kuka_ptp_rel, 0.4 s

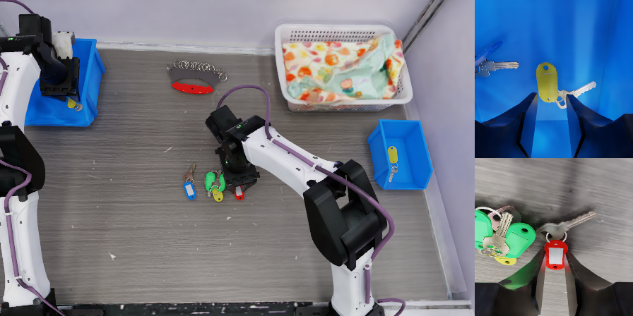R joints 35 120 88 -52 3 20, 313 -82 14, 11 2 -99, 25 -97 1, 21. L joints 6 149 140 -59 3 5, 553 359 33, 37 -1 -93, 0 -100 1, 33. Camera 12 -16 849, 41 -7 -91, -1 -100 7

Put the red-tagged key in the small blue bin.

R: PTP_REL {A1 -0.04, A2 -7.67, A3 0.10, A4 -0.32, A5 0.05, A6 -0.10}
R: GRIP(14.6)
L: PTP_REL {A1 0.00, A2 -8.95, A3 -0.75, A4 0.18, A5 -0.04, A6 0.09}
L: GRIP(32.5)
